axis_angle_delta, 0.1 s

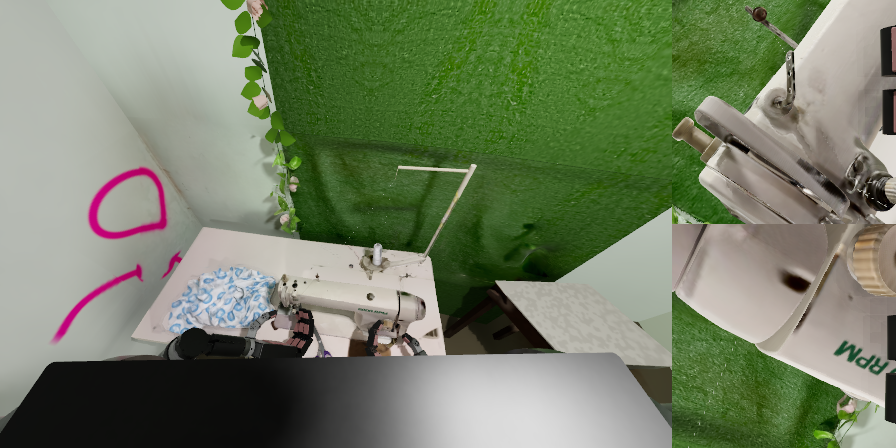R 331 -210 138, 59 10 -80, 41 81 41, 61, tips -27 91 162, -7 164 188, -25 178 157, -26 193 126. L 397 179 152, 62 18 -76, -18 98 9, 59, tips -24 -97 159, -8 -167 177, -27 -181 147, -30 -196 116. Base. Camera 109 1 972, 65 -1 -76, -1 -100 0

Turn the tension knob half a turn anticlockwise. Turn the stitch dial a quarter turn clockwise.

right position: 0.0 0.0 0.0; rotation: -0.59 -0.56 0.58 0.1; gripper: 6.1; thumb: 0.0 0.0 0.0; index: 0.0 0.0 0.0; ring: 0.0 -0.1 0.0
left position: 0.0 0.0 0.0; gripper: 5.8; thumb: -0.1 0.0 0.0; ring: 0.0 0.0 0.0
base: 0.0 0.0 0.0
